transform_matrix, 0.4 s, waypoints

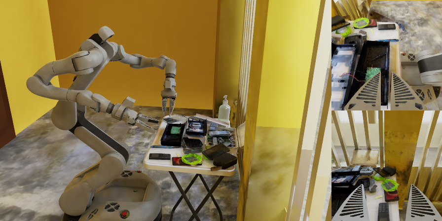R 338 -256 196, 93 1 -38, 1 -100 -1, 119. L 368 112 130, -2 -55 -84, -100 2 1, 24. Camera 544 -1769 843, -9 93 -34, 100 10 0
right matrix: 0.377 0.010 0.926 0.338 -0.006 -1.000 0.014 -0.256 0.926 -0.011 -0.377 0.196; gripper: 0.119
left matrix: -0.009 -1.000 -0.020 0.368 -0.836 0.018 -0.549 0.112 0.549 0.011 -0.836 0.130; gripper: 0.024

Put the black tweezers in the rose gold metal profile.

left matrix: -0.269 -0.955 -0.124 0.389 -0.844 0.296 -0.448 0.081 0.465 -0.016 -0.885 0.134
